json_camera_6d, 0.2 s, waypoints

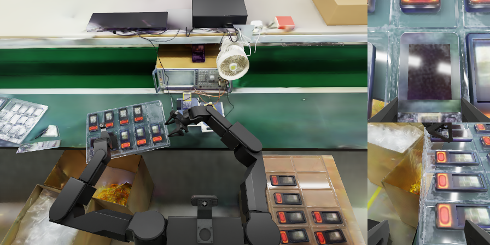R -78 35 1140, -84 45 30, -24 -80 55, 70. L -398 104 1216, -10 -1 99, 98 -19 10, 54. Camera 1860, -3 -56 -83
{"right": {"position": [-0.078, 0.035, 1.140], "rotation": [-0.485, -0.390, -0.783, -0.239, -0.802, 0.548], "gripper": 0.070}, "left": {"position": [-0.398, 0.104, 1.216], "rotation": [-0.193, -0.981, -0.025, 0.976, -0.194, 0.100], "gripper": 0.054}}

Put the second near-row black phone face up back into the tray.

{"right": {"position": [-0.077, 0.036, 1.141], "rotation": [-0.482, -0.395, -0.782, -0.237, -0.801, 0.550], "gripper": 0.070}, "left": {"position": [-0.399, 0.107, 1.219], "rotation": [-0.195, -0.981, -0.013, 0.975, -0.195, 0.105], "gripper": 0.042}}
